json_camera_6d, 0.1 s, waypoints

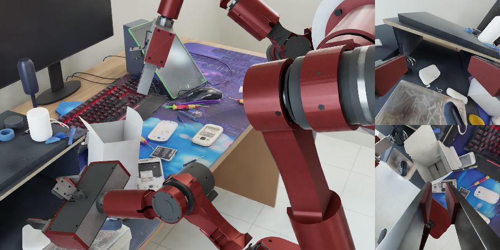R -100 -87 1023, -33 89 30, -8 -35 93, 19. L -260 146 852, -81 9 58, 36 -70 62, 92. Camera 716, 0 -85 -52
{"right": {"position": [-0.100, -0.087, 1.023], "rotation": [-0.939, -0.287, -0.190, -0.083, -0.347, 0.934], "gripper": 0.019}, "left": {"position": [-0.260, 0.146, 0.852], "rotation": [-0.458, -0.710, -0.535, 0.364, -0.699, 0.616], "gripper": 0.092}}

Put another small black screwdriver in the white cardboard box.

{"right": {"position": [-0.100, -0.086, 1.022], "rotation": [-0.884, -0.405, 0.233, 0.331, -0.189, 0.925], "gripper": 0.020}, "left": {"position": [-0.262, 0.144, 0.850], "rotation": [-0.458, -0.710, -0.535, 0.365, -0.699, 0.615], "gripper": 0.092}}
